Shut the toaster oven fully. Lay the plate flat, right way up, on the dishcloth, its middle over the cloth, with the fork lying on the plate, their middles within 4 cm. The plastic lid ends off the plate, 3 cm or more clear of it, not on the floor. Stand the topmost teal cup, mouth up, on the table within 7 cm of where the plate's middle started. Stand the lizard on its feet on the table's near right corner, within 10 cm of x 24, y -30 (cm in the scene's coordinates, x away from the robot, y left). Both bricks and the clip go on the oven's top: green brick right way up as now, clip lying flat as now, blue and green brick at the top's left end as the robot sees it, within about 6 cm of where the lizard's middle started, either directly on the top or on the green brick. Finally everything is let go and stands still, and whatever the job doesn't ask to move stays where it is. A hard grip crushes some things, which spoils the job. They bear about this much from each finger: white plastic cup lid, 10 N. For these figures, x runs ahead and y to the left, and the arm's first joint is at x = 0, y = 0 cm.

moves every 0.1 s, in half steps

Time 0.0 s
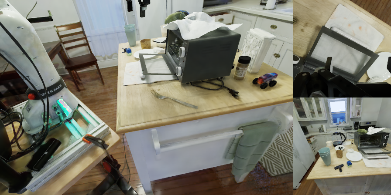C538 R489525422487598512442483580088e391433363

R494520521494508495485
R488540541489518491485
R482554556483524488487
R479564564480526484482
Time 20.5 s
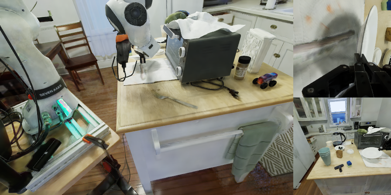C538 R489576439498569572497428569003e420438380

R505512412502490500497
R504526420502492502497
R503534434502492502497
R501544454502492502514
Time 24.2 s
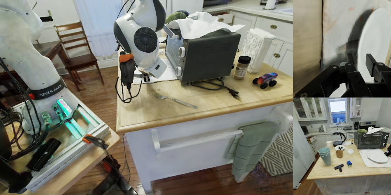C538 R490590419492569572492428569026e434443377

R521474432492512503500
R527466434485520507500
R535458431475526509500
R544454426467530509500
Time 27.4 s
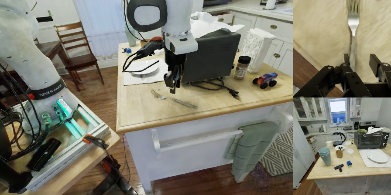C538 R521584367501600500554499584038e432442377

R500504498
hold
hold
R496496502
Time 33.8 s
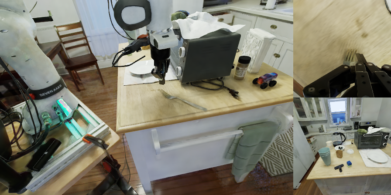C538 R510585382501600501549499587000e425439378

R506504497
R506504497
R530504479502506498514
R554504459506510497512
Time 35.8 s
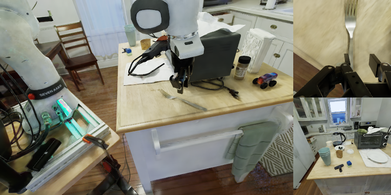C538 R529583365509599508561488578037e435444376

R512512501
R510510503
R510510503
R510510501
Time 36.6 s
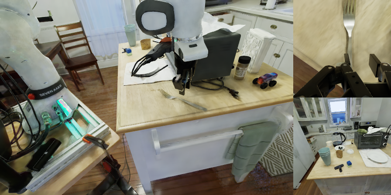C538 R530585365506599509562489578037e438446377

R498496502
R498496502
R498496502
R498496502
R498496502
R498496502
R498496502
R498496502
R498516496500500498492
R499534490500500498492
R497546486500500498494
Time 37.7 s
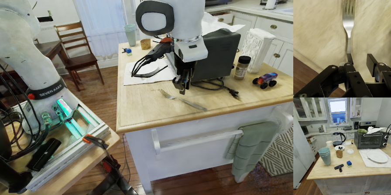C538 R530586366506599510561488578029e438446376

R500546484
R504548484
R507544489
R509542491
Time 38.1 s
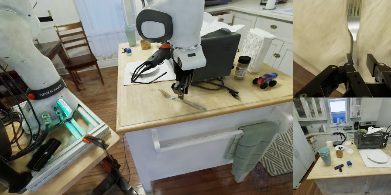C538 R529591365506599511562488578029e441448376

R509538491
R511536489
R511534489
R513534489
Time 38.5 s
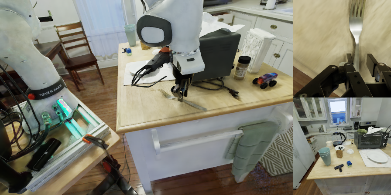C538 R528594365505599511562488578029e443449376

R513532489
R513526489
R513522489
R513516489
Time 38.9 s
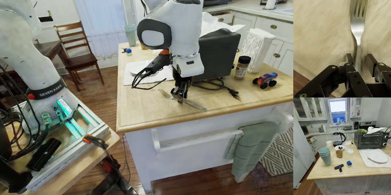C538 R528596365505599511562488578029e444450376

R513514489
R513514489
R513514489
R511514491
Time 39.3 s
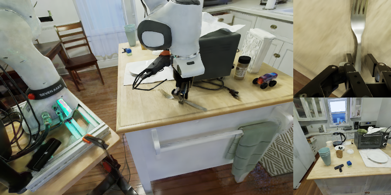C538 R529597364507599510561488578029e445450376

R507510495
R504506496
R502506498
R500506498
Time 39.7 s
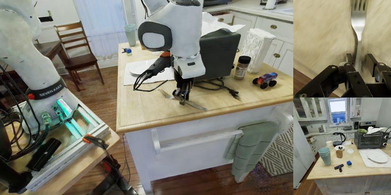C538 R530597364508599509561488578029e445451377

R500506500
R498506500
R498506500
R498506500
R498506500
R498506500
R498506500
R498506500
R498506500500500502471
R498506500500500502471
R498506500500500502474
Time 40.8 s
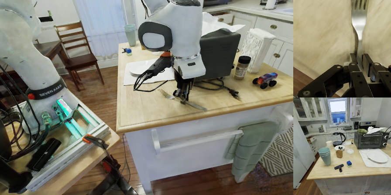C538 R530597363508599509562488578017e445451376

R496500502500498502483
R496498502500498502490
R496498502500498502490
R496498502500498502490
R496498502
R496498502
R496498502
R496498502
R489458507
R483416512
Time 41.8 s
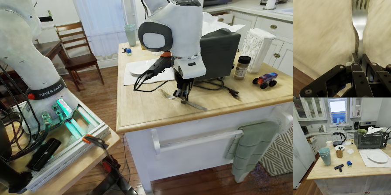C538 R530597363507599509561488578010e445451376

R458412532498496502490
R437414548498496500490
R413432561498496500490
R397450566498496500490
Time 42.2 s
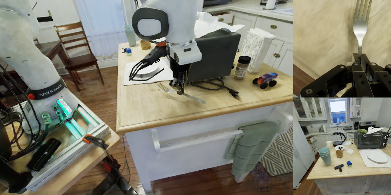C538 R525589370506600507556491582005e437445378

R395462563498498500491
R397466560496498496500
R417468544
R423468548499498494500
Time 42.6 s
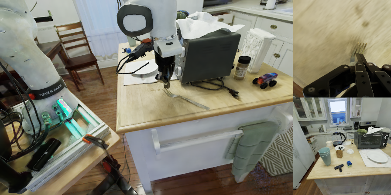C538 R513588379505600506553493584000e429441379

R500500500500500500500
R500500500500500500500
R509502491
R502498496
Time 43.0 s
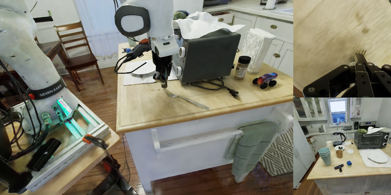C538 R512589380504600505552494585000e428441379

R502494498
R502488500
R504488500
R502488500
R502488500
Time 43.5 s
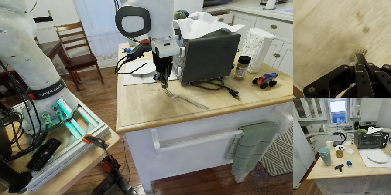C538 R512589380504600505552494585000e429441379

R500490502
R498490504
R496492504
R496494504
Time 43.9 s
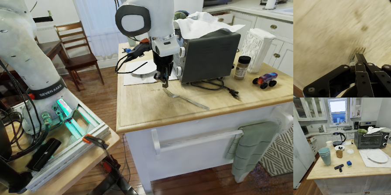C538 R513588380505600505553493585000e428441379

R494496501
R492500499
R492500499
R492502499
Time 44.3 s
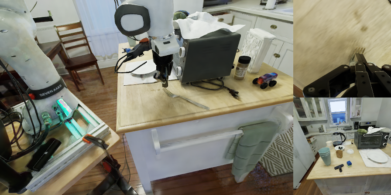C538 R513587380505600505553493585000e428440379

R496500500
hold
hold
hold
R524496482498506502514
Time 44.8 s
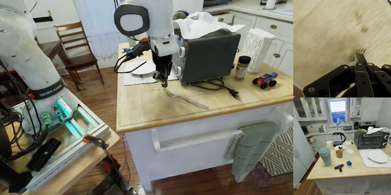C538 R512587380505600505553493585001e428440379

R548492465496510504512
R550494465496510504510
R563496458495512506513
R563504456493514505511
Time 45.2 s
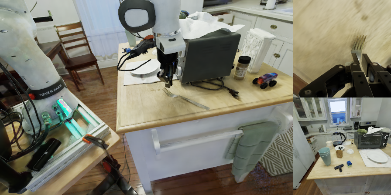C538 R517584376504600506556493582016e428441379

R565508454491514505512
R552514465491512505505
R546516469491510505513
R541516472491510505513
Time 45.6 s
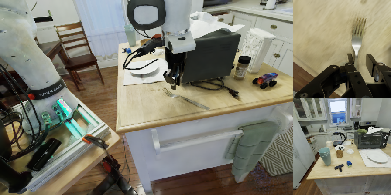C538 R523583371503600504560495580031e432443379

R541514472493510505511
R539512472493508505500
R535512473493508505500
R533514475494508503500
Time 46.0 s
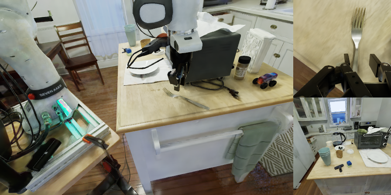C538 R526583369502600504562496579038e434444379

R531514477492508503500
R530514479492508503500
R526514481494506503500
R522516484494504503500
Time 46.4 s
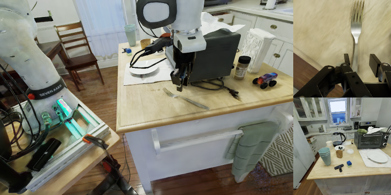C538 R528583367502600503563496577038e436445379

R518516486494504503500
R515516488494504503500
R513516487494504503500
R513516487494504503500
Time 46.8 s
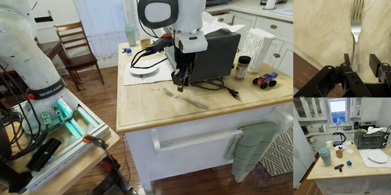C538 R529583367501600503564497577038e437445380

R513514489494502503500
R509510493
R506506499
hold
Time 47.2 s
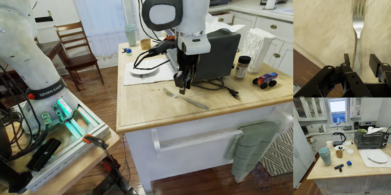C538 R531585365500600500565500576038e439447380

R500498504
R498496504
R498496504
R496496504
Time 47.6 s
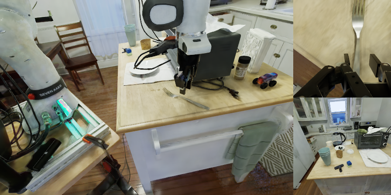C538 R531585365500600500564500576038e439447380

R496496502
R498496502
R496496502
R498496502
R498496502
R496496502
R496498502
R496500500
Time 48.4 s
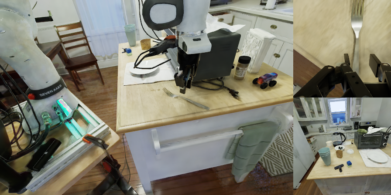C538 R531585366500600500564500576038e439447380

R496500500
R496502500
hold
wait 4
R504520502500500498495
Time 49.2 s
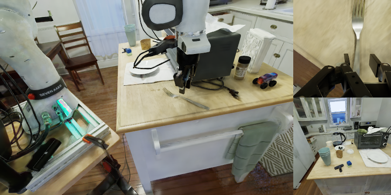C538 R530585366500600500565500576037e439447380

R506536503500500498495
R508548503
R514544499
R516546498
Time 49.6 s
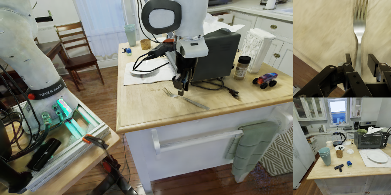C538 R529588366499600500564501577033e440448380

R518544498
R518542500
R520540498
R520538498
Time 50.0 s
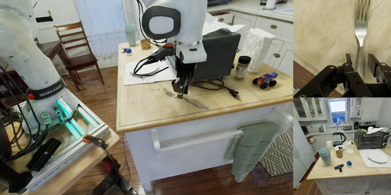C538 R529592367499600500565501576033e443449381

R520536498
R522536498
R522532498
R522526498
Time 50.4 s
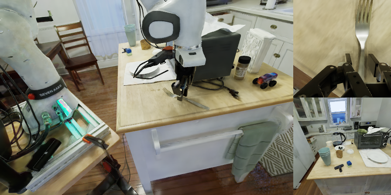C538 R528595367499600500565501576033e444451381

R523520496
R524516497
R524516497
R521516496
